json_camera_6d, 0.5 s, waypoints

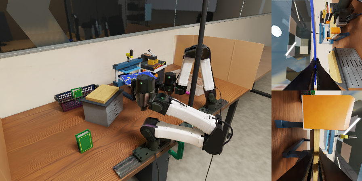R 69 -54 1165, -81 -23 53, -5 -89 -45, 9. L 3 -43 859, -16 -46 87, 2 88 47, 3. Camera 646, -1 -88 -47
{"right": {"position": [0.069, -0.054, 1.165], "rotation": [-0.578, 0.388, -0.718, -0.045, -0.894, -0.446], "gripper": 0.009}, "left": {"position": [0.003, -0.043, 0.859], "rotation": [0.987, -0.089, 0.132, 0.016, 0.881, 0.472], "gripper": 0.003}}

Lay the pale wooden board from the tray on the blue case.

{"right": {"position": [0.069, -0.069, 1.159], "rotation": [-0.580, 0.396, -0.712, -0.080, -0.897, -0.435], "gripper": 0.000}, "left": {"position": [0.003, -0.043, 0.859], "rotation": [0.987, -0.089, 0.132, 0.016, 0.881, 0.472], "gripper": 0.000}}
